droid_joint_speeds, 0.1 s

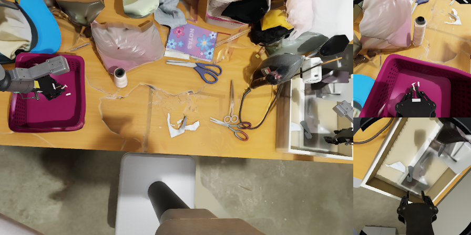R joints 91 90 -101 -85 10 50 64, 348 -602 135, 10 -20 -97, 54 -81 22, 42. L joints -75 66 106 -53 -40 -5 -63, 448 461 33, 17 -39 -91, -92 -40 0, 10. Camera 262 210 862, 14 -21 -97, 6 -97 22

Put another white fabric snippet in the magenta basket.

[0.00, 0.00, 0.00, 0.00, 0.00, 0.00, 0.00, 0.41, -0.01, 0.02, 0.00, -0.02, 0.00, 0.01, 0.01, 0.66]
